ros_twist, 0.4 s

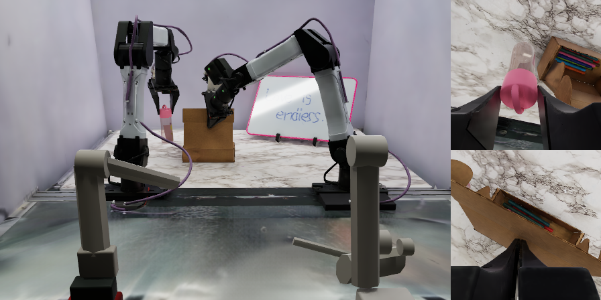R 314 93 139, 70 42 -58, 47 -88 -5, 0. L 352 253 179, 25 9 -96, 32 -95 0, 43. Camera -1078 50 461, 96 -1 -29, -1 -100 0

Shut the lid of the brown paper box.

right_twist: {linear: {x: 0.047, y: 0.001, z: -0.044}, angular: {x: -0.01, y: 0.44, z: -0.20}}
right_gripper: {position: 0.000}
left_twist: {linear: {x: 0.000, y: 0.000, z: 0.000}, angular: {x: 0.00, y: 0.00, z: 0.00}}
left_gripper: {position: 0.000}
